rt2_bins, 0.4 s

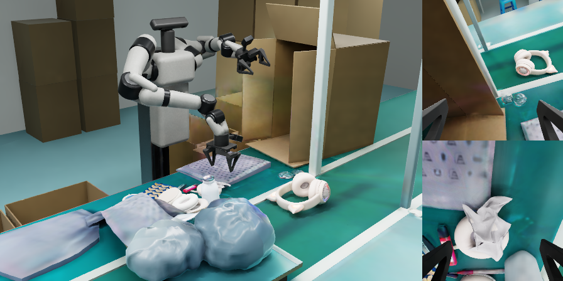R 413 -76 103, 1 2 -100, 99 15 1, 89. L 280 261 415, 93 -3 -37, -14 -95 -28, 89. Camera 1647 -1211 818, -71 62 -34, 66 75 0

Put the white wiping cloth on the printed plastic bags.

0 121 125 127 126 130 130 1 128 128 128 128 128 128 2
